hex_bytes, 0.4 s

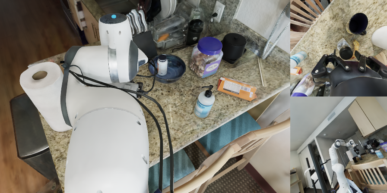R -78 627 469, 1 100 0, -97 1 23, 76. Camera 788, 0 79 61, 100 0 0

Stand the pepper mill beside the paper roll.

7FF7FE80280081A802A3A
